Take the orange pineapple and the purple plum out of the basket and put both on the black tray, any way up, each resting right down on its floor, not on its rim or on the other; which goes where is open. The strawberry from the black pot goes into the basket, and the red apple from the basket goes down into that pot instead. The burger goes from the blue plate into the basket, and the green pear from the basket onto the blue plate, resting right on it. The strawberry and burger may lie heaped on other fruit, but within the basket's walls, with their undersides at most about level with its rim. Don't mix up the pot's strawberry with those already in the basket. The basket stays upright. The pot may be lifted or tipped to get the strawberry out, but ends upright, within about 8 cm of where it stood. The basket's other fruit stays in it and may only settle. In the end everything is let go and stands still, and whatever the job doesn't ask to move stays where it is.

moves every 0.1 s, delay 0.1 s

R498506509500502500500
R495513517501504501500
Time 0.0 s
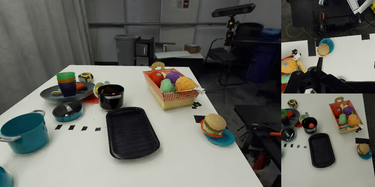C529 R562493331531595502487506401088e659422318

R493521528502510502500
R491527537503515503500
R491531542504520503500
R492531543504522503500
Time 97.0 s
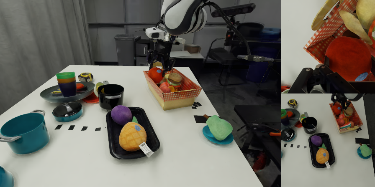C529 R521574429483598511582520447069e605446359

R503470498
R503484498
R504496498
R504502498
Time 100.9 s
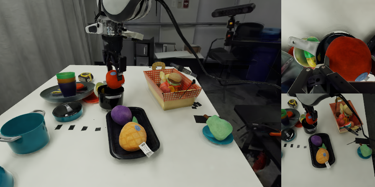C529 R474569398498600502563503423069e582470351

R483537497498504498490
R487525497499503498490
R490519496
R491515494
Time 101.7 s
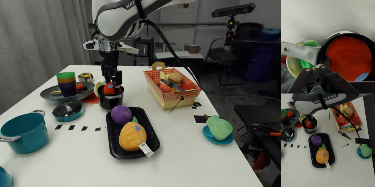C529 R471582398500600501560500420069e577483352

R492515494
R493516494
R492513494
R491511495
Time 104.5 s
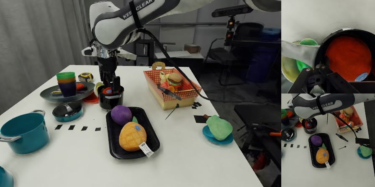C529 R469588397501600500560500420069e576490351

R500498499499500501514
R500498499499500501507
R500498499500500501507
R500498500
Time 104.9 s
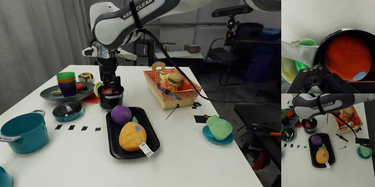C529 R470588397501600500560499420076e576490351

R499498500
hold
hold
hold
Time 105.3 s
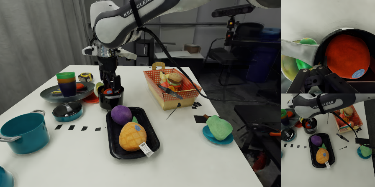C529 R470587397500600500560500420075e576488351

R500502501
hold
hold
R500492500
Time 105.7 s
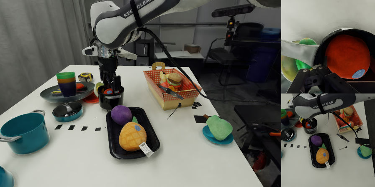C529 R470587397500600500560500420075e576488351

R501483500
R501474500500500500493
R502468499500500499493
R504465499500500499494
R506465498
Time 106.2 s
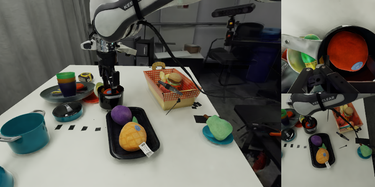C529 R468581397498600500560501420068e577485351

R506467499
R505468499
R505478499
R504488499
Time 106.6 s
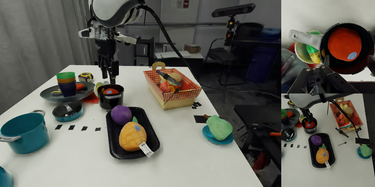C529 R469571397498600500560502420068e578479351

R504496500
R504500500
R504501500
R504501500
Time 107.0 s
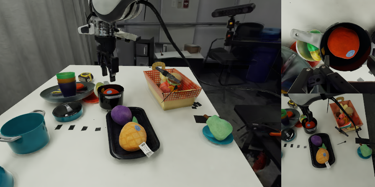C529 R469568397498600500560501420068e578478350

R503500500
hold
hold
hold
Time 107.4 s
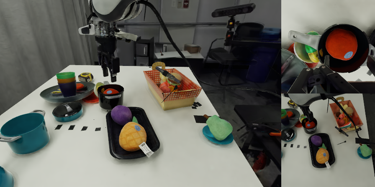C529 R470569397500600500560500420068e578478350

R499499502
R499499502
R499499502
R499499501
R498499501
R499499501
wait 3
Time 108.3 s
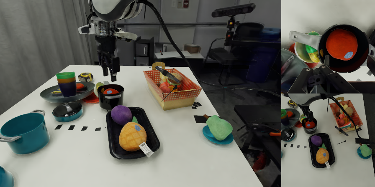C529 R470568397500600500560500420068e578478350

hold
hold
hold
hold
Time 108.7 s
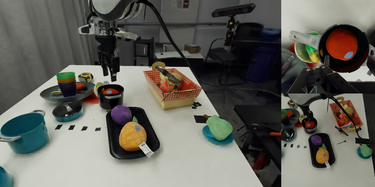C529 R470568397500600500560500420068e578478350

hold
hold
hold
hold
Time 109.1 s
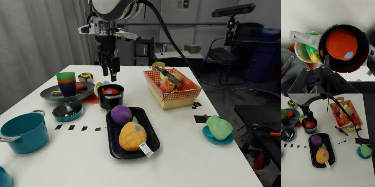C529 R470568397500600500560500420068e578478350

hold
hold
hold
hold
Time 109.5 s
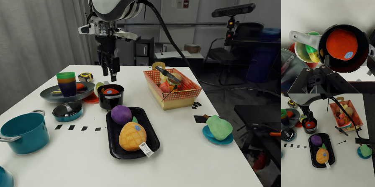C529 R470568397500600500560500420068e578478350

done
